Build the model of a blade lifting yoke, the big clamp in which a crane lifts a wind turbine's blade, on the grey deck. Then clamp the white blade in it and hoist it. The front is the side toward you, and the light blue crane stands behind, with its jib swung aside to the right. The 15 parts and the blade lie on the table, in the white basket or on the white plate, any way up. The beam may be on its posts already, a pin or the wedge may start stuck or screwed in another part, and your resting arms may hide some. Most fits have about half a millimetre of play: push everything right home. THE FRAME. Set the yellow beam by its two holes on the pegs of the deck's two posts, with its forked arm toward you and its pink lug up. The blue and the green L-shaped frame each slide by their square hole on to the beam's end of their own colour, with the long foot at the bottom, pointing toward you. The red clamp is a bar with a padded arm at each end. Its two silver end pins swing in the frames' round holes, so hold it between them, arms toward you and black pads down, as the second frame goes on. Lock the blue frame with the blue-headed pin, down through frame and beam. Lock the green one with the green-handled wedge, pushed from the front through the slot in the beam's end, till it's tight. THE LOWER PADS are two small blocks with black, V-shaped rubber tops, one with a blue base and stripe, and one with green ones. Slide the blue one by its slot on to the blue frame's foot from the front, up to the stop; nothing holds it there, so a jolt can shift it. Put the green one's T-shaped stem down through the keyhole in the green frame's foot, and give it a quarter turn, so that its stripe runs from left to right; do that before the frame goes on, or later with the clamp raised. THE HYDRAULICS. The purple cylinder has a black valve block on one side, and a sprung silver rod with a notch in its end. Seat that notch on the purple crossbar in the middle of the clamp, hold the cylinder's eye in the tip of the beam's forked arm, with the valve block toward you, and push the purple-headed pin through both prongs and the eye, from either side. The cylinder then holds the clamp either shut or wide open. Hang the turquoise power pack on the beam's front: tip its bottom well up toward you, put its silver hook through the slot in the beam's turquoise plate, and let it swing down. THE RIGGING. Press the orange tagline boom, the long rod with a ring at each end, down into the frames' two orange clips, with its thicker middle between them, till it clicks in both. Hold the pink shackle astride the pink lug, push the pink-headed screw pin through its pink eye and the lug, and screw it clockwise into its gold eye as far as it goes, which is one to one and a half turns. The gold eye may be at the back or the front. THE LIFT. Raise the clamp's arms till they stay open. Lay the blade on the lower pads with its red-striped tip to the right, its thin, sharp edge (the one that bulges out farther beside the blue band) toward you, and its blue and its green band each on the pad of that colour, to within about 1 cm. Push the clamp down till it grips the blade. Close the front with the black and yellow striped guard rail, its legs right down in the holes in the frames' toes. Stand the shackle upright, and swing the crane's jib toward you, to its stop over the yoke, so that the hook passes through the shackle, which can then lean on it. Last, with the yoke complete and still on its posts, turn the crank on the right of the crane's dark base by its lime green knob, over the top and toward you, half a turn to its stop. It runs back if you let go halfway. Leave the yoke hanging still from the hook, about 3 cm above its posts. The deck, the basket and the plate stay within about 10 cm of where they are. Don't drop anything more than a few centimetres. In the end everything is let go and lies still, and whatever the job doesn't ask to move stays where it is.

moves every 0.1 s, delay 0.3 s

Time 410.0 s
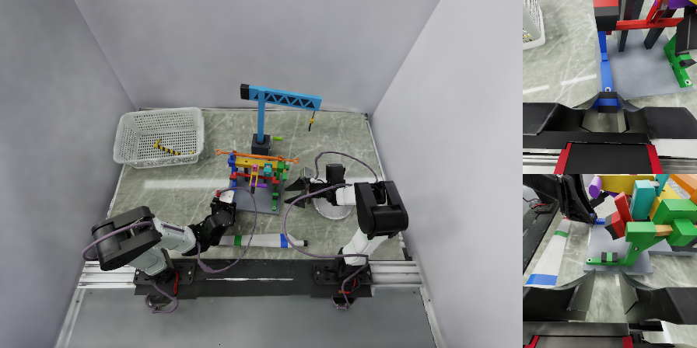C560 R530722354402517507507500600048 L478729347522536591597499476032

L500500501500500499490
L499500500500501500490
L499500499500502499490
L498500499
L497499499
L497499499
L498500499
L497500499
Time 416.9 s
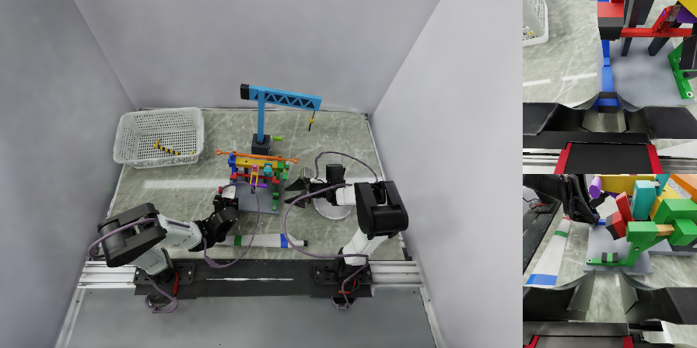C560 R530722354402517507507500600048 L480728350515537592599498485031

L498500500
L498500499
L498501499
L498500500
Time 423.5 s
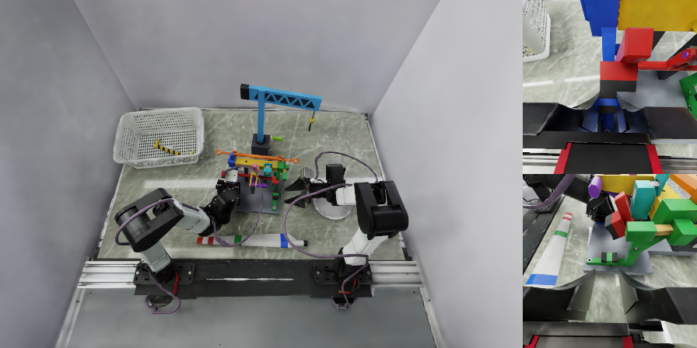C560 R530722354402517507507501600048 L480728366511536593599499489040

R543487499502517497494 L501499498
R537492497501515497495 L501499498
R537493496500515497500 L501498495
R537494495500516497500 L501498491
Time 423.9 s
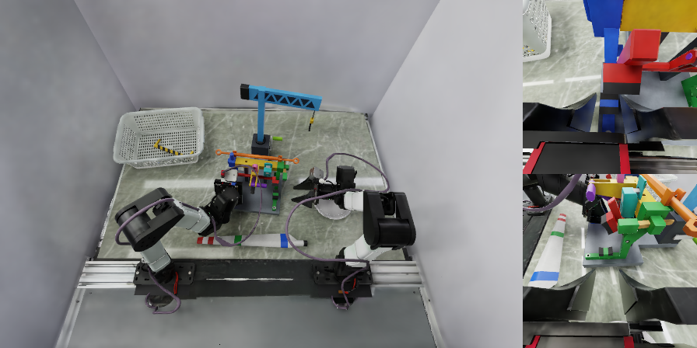C560 R539718355403517519519497598045 L479728366510536593599499489050

R536495495500516497500 L501498490
R538493496502516497493 L498498487
R539493497502516497493 L494498483499498501500
R538494497501516498494 L490500482498497502500
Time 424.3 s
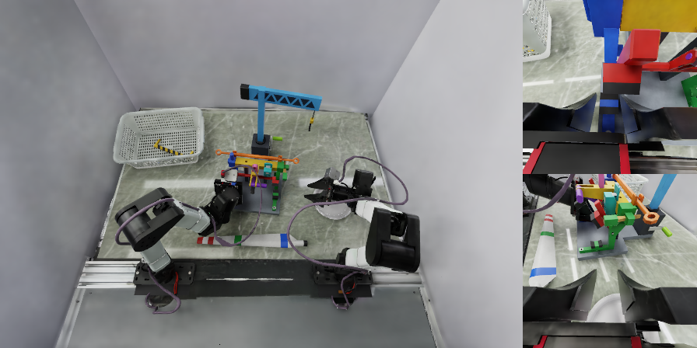C560 R551713355408517536535492593043 L480728366511536593599499489050

R538492498502516498495 L487500477498496503500
R538489499503516498500 L484502473497496503500
R537489499503515498500 L482503471497496504500
R538487500504516498500 L482501470497496504500
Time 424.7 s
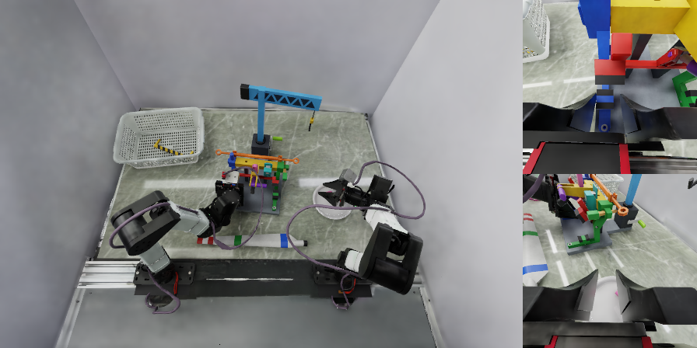C560 R565708356418518555553486584035 L481726363513535593599498487050

R539485501504515498500 L483501470497497505500
R538483502505515498500 L483503470497497505500
R540482502505515498500 L483500475496499507500
R542479503506516498500 L483497481494501508500
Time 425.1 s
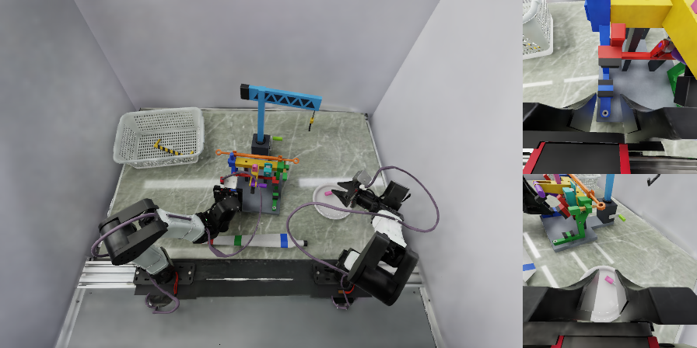C560 R576704356428517568565481574033 L481724357513535593599498487050

R538479503506514498500 L484496487494502508500
R536478504506513498500 L486496485491508510500
R533480503505512498500 L489498483488515512500
R528483503504510498500 L493497480486519513500
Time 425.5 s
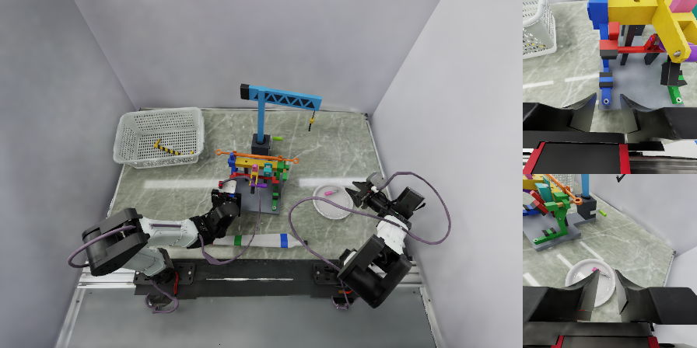C560 R588701355442516580576477560033 L479720351514537592599500485050

R522485503504508498500 L494497479485520514500
R514489503503505499500 L501500474485521515500
R510491503502503499500 L505503471484523516500
R508494502 L509505468485523516500
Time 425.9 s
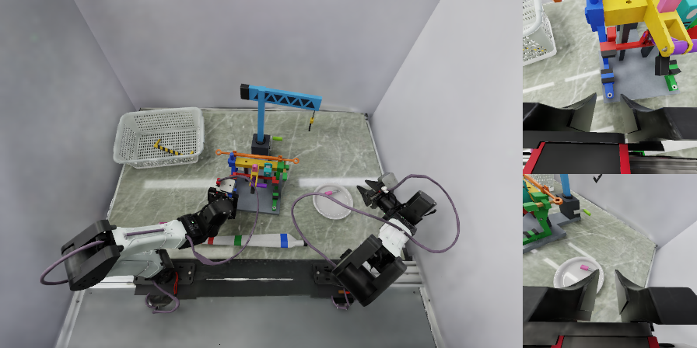C560 R596697355452513586582474550033 L478716347523544587596504473050

R506496501 L513504467485523515500
R506496501 L517504466485522515500
R506496501 L521505466485522515500
R505496501 L524508466485522515500
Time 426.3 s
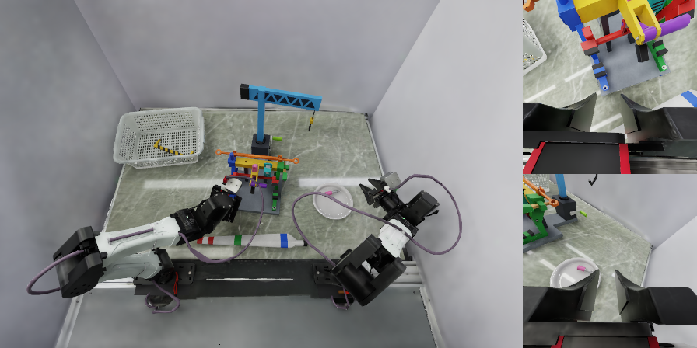C560 R598696356453512588583472548033 L481713342533556576588510454050

R504496502 L525510465485522515500
R503497502 L527510465485522515495
R502499501 L530509465485523515495
L532510466486523515500
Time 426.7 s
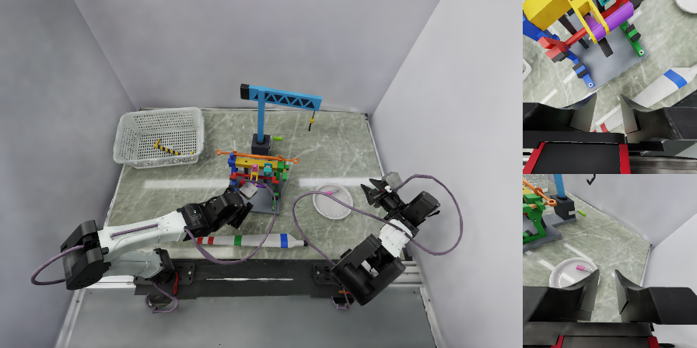C560 R599695356454512588584472547033 L490712334541568561575512435050

L532511467486523515500
L531511467485523515500
L531511468485523515500
L530511470485523516500
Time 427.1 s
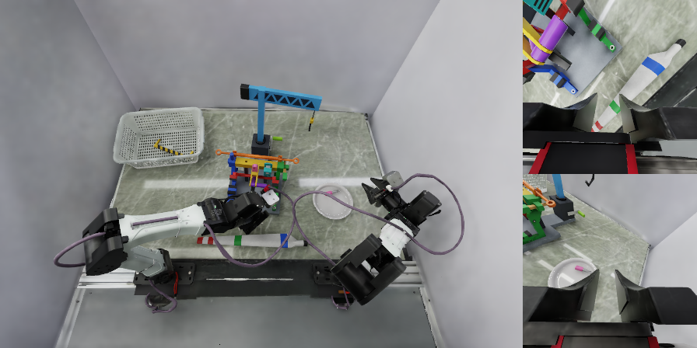C560 R599695356455512588584472547033 L502713327544579543558511420046

L529511470485523516500
L527512472485523517500
L524512473484523517500
L521512476485523517500
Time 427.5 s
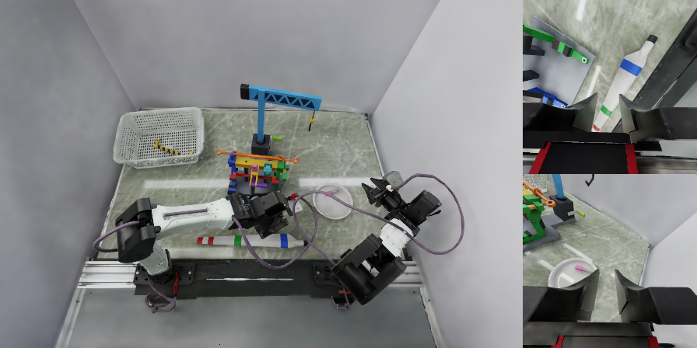C560 R599695356455512588584472547033 L516714321542587524539506408046

L519512478485522516500
L513511481486520515500
L509510484487518514500
L504509486489516513500
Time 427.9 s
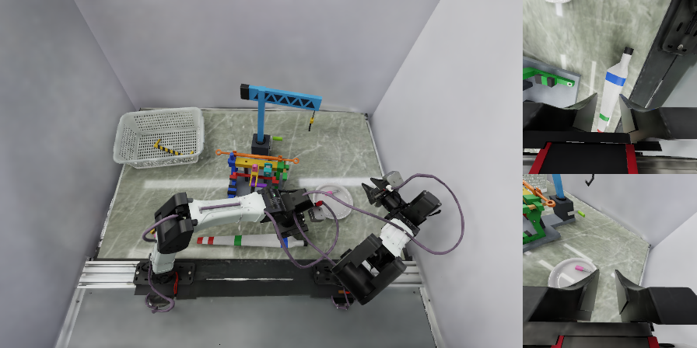C560 R599695356455512588584472547033 L530717318536593507520499402046

L501508487490513512500
L500511485492509510500
L499513483493506509500
L498514481495504508500
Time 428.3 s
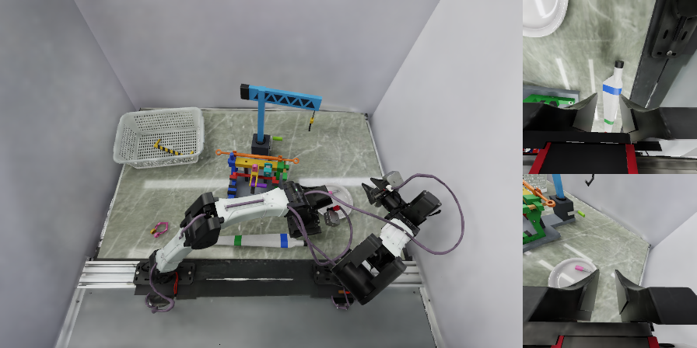C560 R599695356455512588584472547033 L540719317530595495505493400046

L498511482495503506500
L498509482496502505500
L498508485496501505500
L499508487496501505500
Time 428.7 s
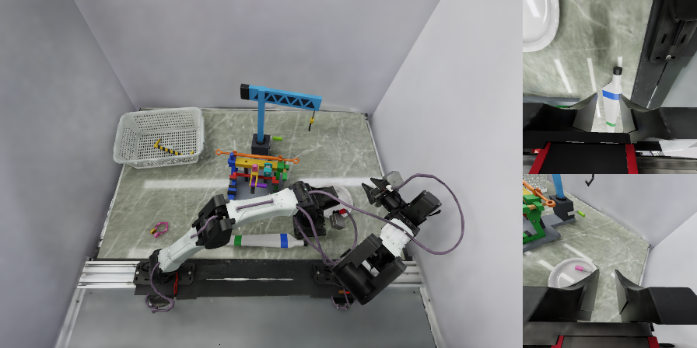C560 R599695356455512588584472547033 L543722316526596491500491400046

L499509486496501505500
L496509486496500506500
L494508485496500506500
L496507486496500505500
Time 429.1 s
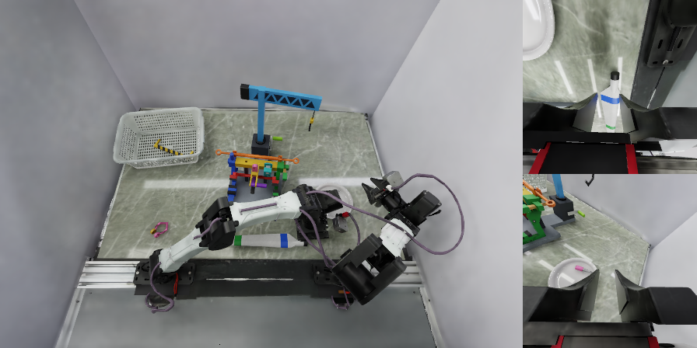C560 R599695356455512588584472547033 L546724315526596491499491400046

L494506487496500505500
L493505488496500505500
L491505488496499506500
L492504488496499505500
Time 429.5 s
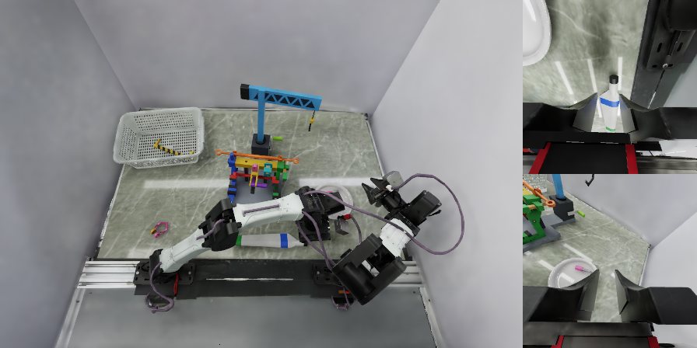C560 R599695356455512588584472547033 L548725314526596490498491400046

L491504488496499505500
L491504488496499505500
L492504489496500505500
L493504491497500504500
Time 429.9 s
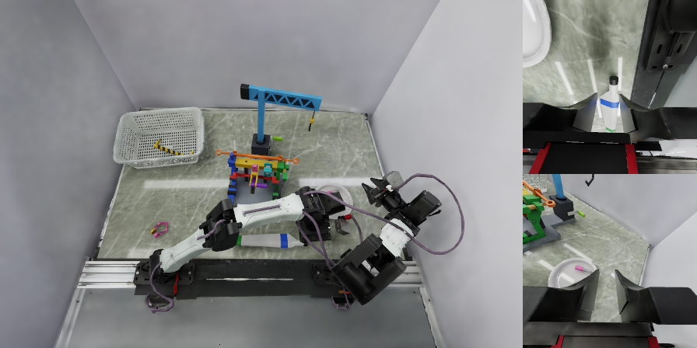C560 R599695356455512588584472547033 L548725314526596490498491400046

L495503495498500503500
L498501499
hold
hold
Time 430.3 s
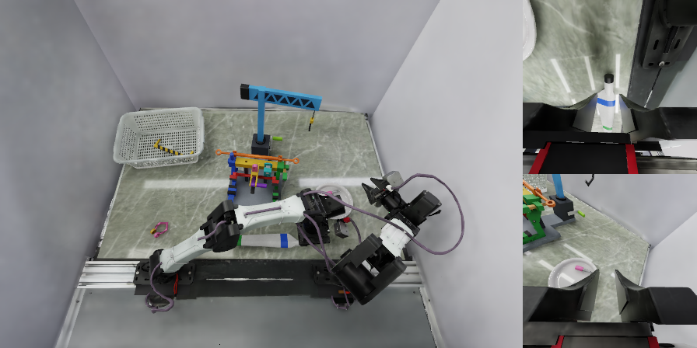C560 R599695356455512588584472547033 L546726311522597488498488401046

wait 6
L503502502501500499500
L505505502502500498500
L506510502503500498495
L506515502504500497495
L503520500504500499500
L502519500504500499500
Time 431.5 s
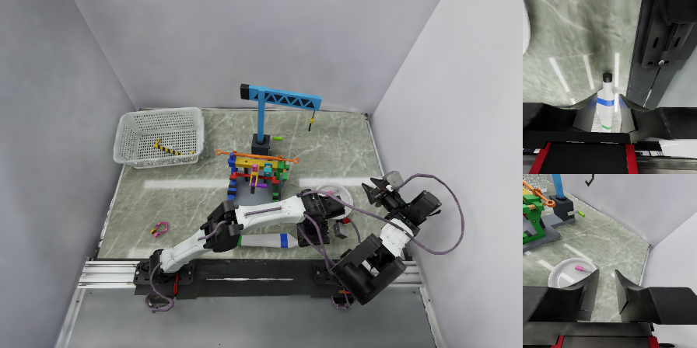C560 R599695356455512588584472547033 L546727311522597487499487401045

L505509501504500498500
L507506501504499497500
L505506501503499498500
L504509501503499499500
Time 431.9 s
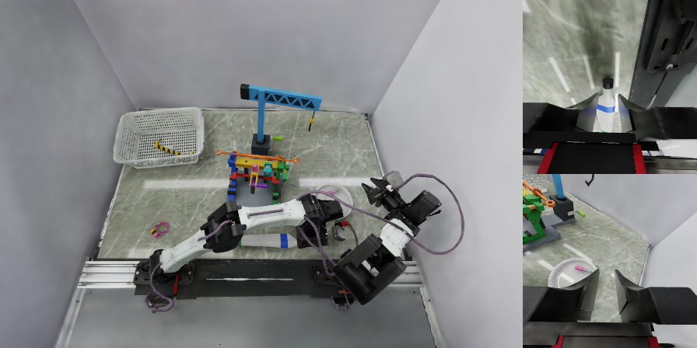C560 R599695356455512588584472547033 L546732311521597487498487401041

L502511500
L502513500
L500514500
L500512500
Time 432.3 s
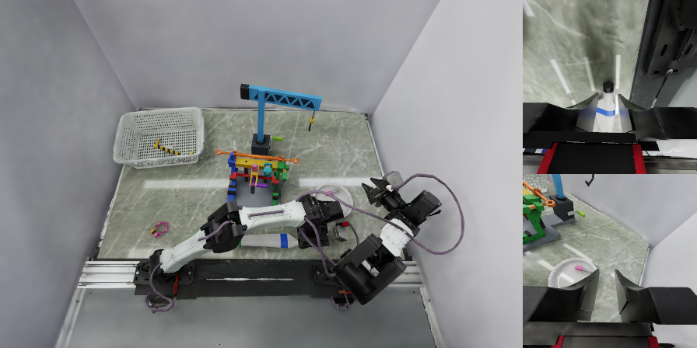C560 R599695356455512588584472547033 L547733311523597488498488401041

L499510500
L500508500
L499508500
L499507500
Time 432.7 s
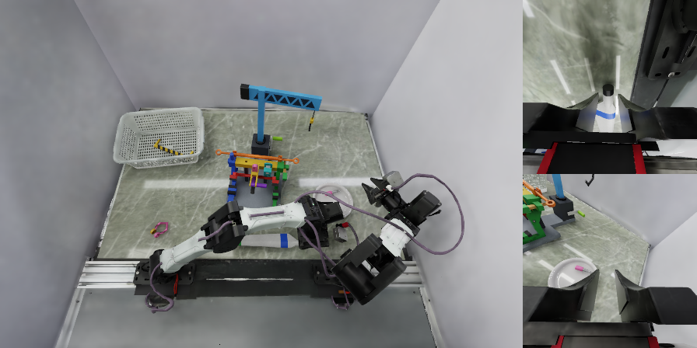C560 R599695356455512588584472547033 L548735311524596488498488401041

L499507501
L499506501
L499504501
L500502501
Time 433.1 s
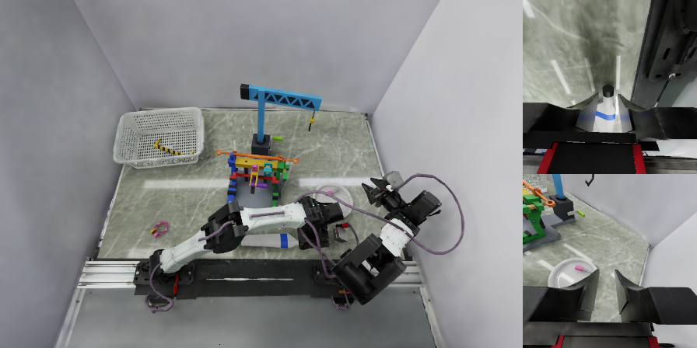C560 R599695356455512588584472547033 L548736310524597489499489401041

hold
hold
hold
hold
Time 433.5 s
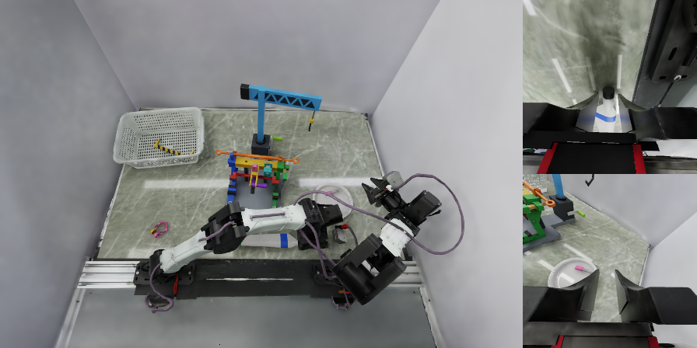C560 R599695356455512588584472547033 L547737311523597490499490400041

hold
hold
hold
hold
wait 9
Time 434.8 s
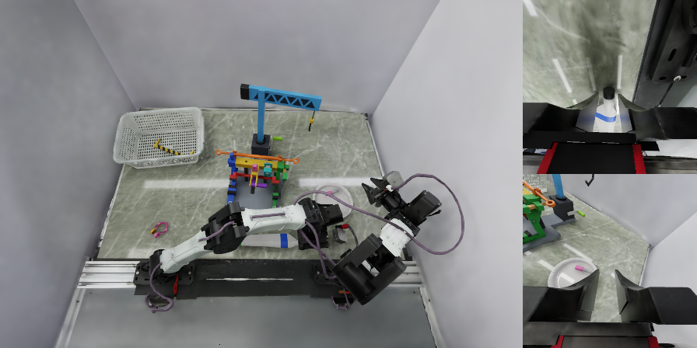C560 R599695356455512588584472547033 L548737311523597491499491400041

L499500499500500500460
L499500499500500500460
L499500499500500500474
L499500500500500501480
L499500500500500501480
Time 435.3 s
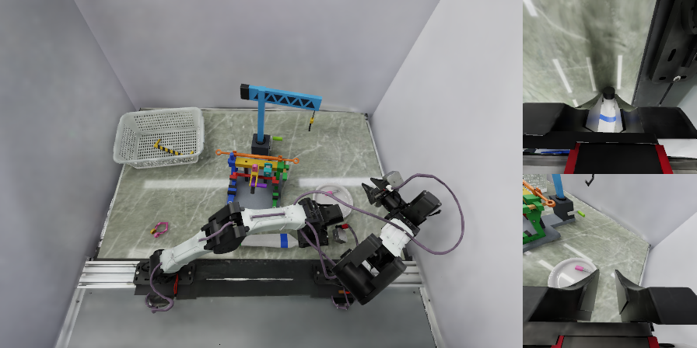C560 R599695356455512588584472547033 L548737311523597491499491400023

L499500500500500501480
hold
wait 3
L498500499
L498500499
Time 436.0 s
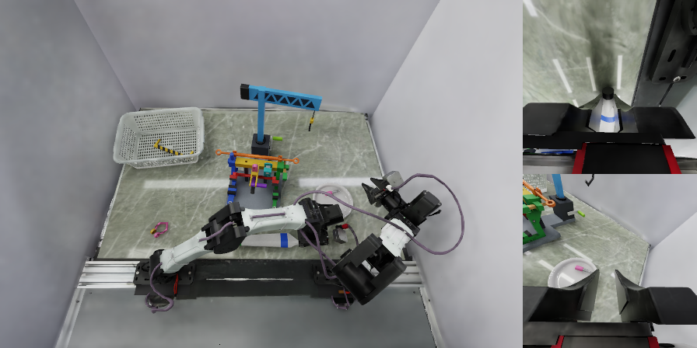C560 R599695356455512588584472547033 L548737311523597491499491400021

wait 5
L498495501
L496490501500499501490
L496481502500498501490
L498473503500496500490
L500468508501492499490
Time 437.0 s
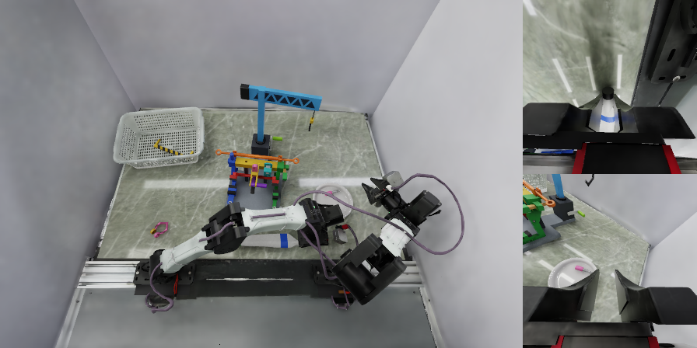C560 R599695356455512588584472547033 L547737310522597490499490400021

L499468511501488499490
L497473511501488500490
L497478509501489500490
L496485508501492500490
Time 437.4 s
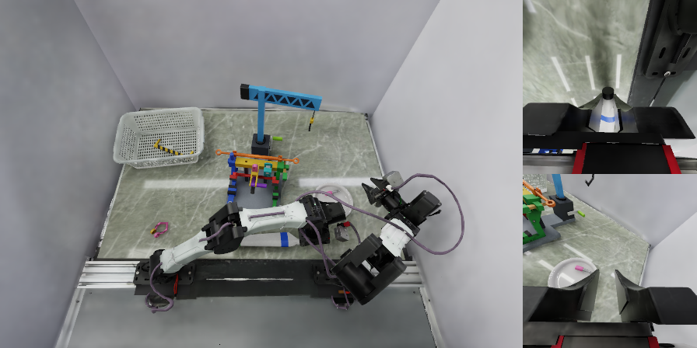C560 R599695356455512588584472547033 L548731310522597491502490400021

L496491508501494500490
L497493507501496499490
L498493508501497499490
L498493507
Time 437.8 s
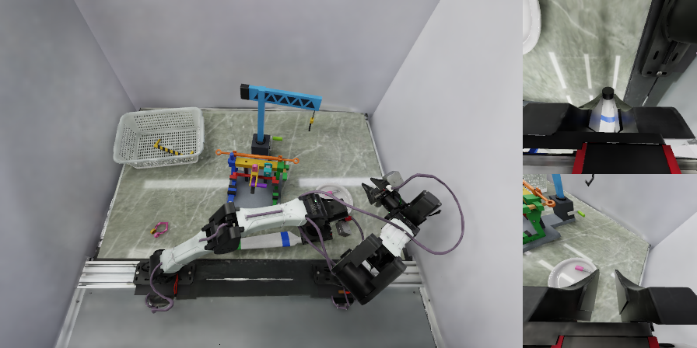C560 R599695356455512588584472547033 L548726311523597493510491401021

L498493507
L499493507
L499493506
L499493504
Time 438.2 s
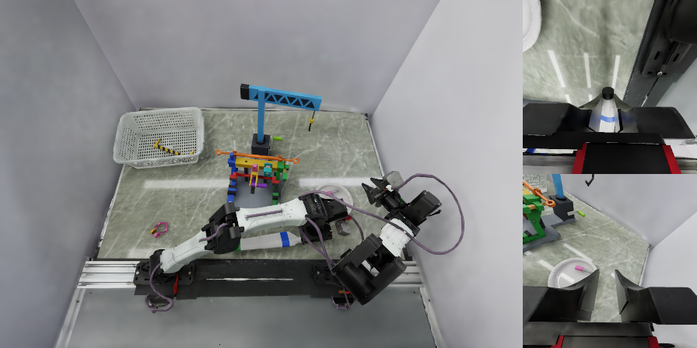C560 R599695356455512588584472547033 L548726311522597494511491401021

L500493501
L501494499
L501494498
L501495498
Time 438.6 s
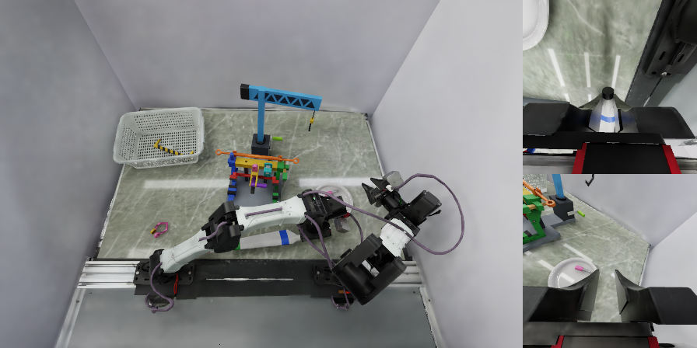C560 R599695356455512588584472547033 L547726313522597495513491401021

L501497499
hold
hold
hold
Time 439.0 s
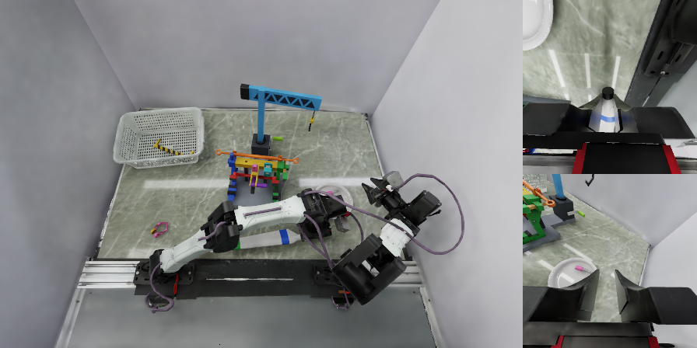C560 R599695356455512588584472547033 L547725313523597495513492401021

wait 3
L499496501500495501490
L497492504500489502490
L495485509501481501490
L494482514502475501490
L488482519502472501490
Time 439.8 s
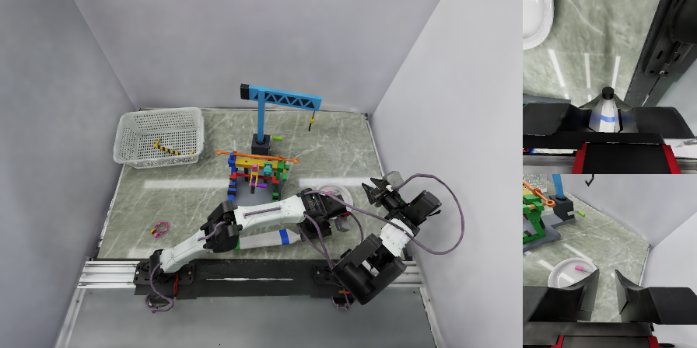C560 R599695356455512588584472547033 L547724313523597495515492401021

L485477525502470500490
L481475527503470498490
L476477527502470499490
L472484523502470501490
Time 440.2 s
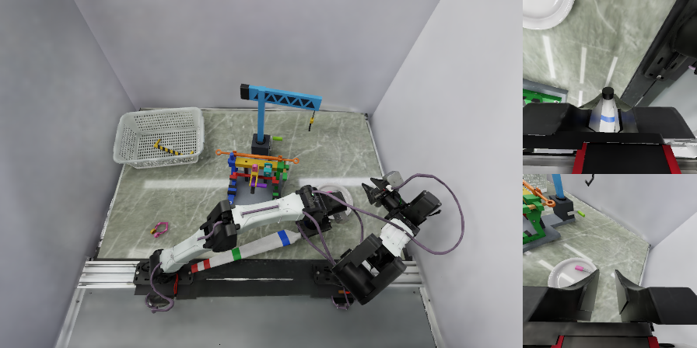C560 R599695356455512588584472547033 L545720315522598500534493406021

L474488521502470501490
L471492518501470502490
L468493516501471501490
L465492516501471501490
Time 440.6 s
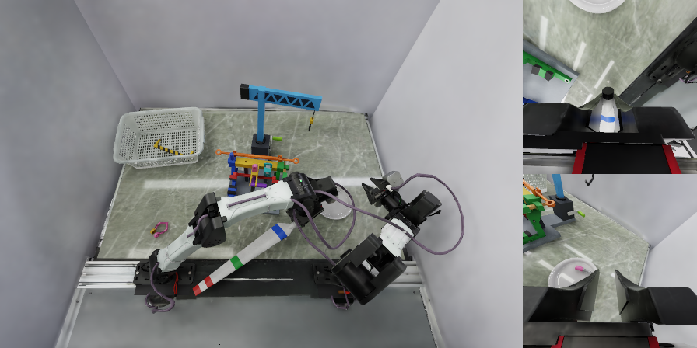C560 R599695356455512588584472547033 L538711322522597509559494419021

L463490516502471500490
L464491516503470500490
L462494515502470500490
L462498515502471501490
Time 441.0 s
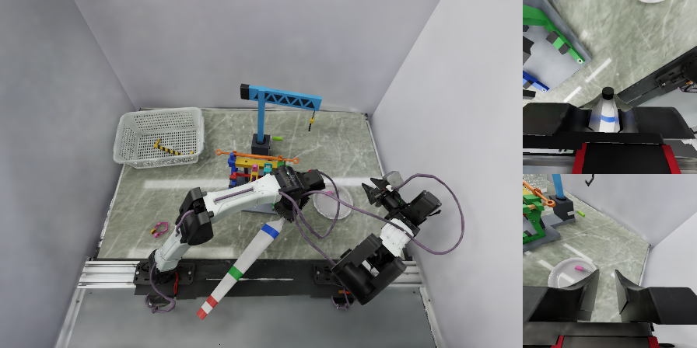C560 R599695356455512588584472547033 L527708326516598514578496438021

L462501514501471501490
L462503514502471501490
L461505512501471501490
L461506511501471502490
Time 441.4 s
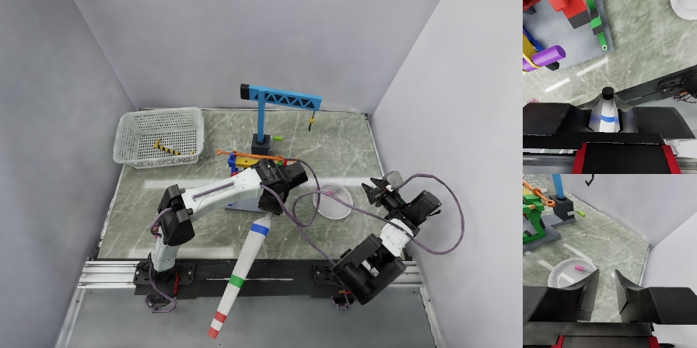C560 R599695356455512588584472547033 L515704329511598519592498461021

L461506511501471502490
L461507511501471502490
L458508509500471503490
L458508508499472504490
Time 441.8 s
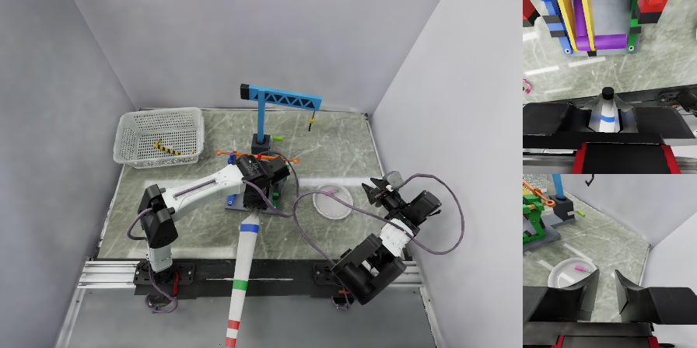C560 R599695356455512588584472547033 L502702331504598522599499487021

L458508507499472504490
L459510506498472505490
L459510505498472505490
L460511505497472505490
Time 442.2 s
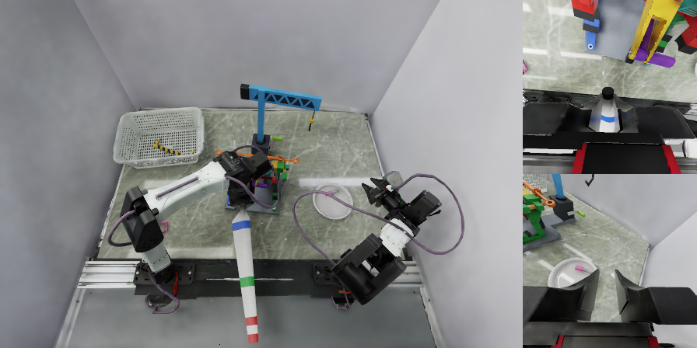C560 R599695356455512588584472547033 L489702334497597523598498518021

L460512506497472505490
L460515506497472505490
L461517506497472505490
L463518505497472504490
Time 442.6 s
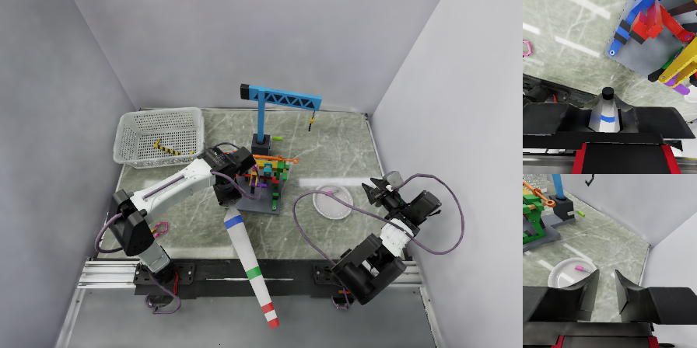C560 R599695356455512588584472547033 L479702336491597521591500541021

L465519506496472504490
L470520507496472504490
L475520507496472504490
L482522507496472503490
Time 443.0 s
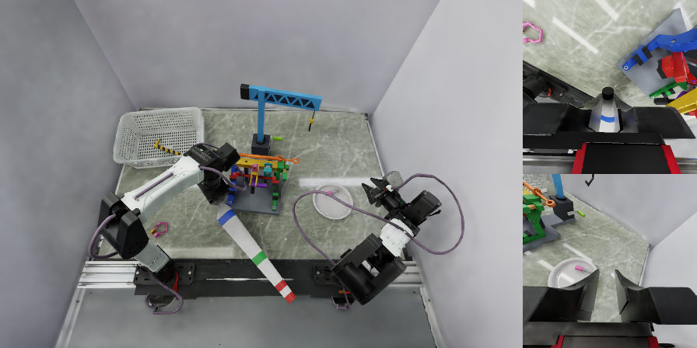C560 R599695356455512588584472547033 L468704339485597516576501565021

L486524507495473503490
L490528508494472503490
L493532510493472503490
L495534512493472502490
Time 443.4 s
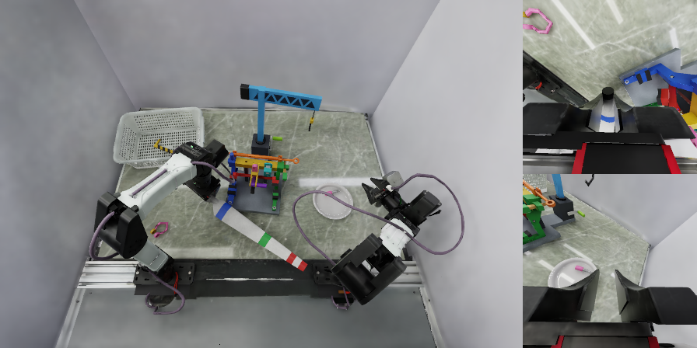C560 R599695356455512588584472547033 L462706342481598512556501583021

L496534514494472502490
L499529518495476501490
L503525519496481501490
L507520520497485500490
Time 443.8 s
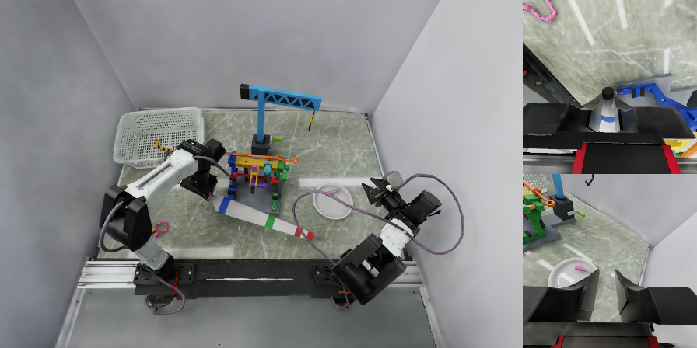C560 R599695356455512588584472547033 L459711346477597504533504594021

L508515519498489499490
L507512516498493499490
L504512514497495499490
L503512513497497499490
